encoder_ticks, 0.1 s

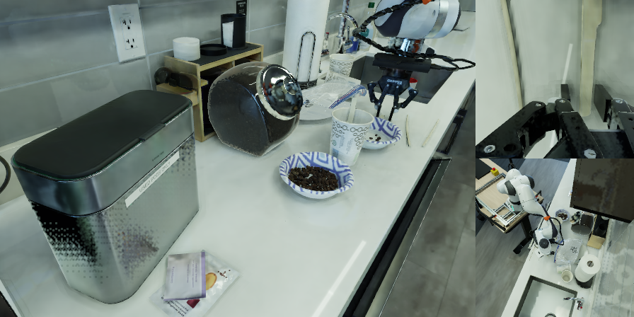R joints -11 38 -10 -90 13 121 31, 633 -207 13, -9 12 -99, 85 53 -2, 32. Camera 78 571 401, 75 -38 -54, -45 -89 1
1920,2484,1932,1020,2193,3430,2396,32

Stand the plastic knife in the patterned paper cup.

1918,2503,1935,1033,2198,3444,2399,0
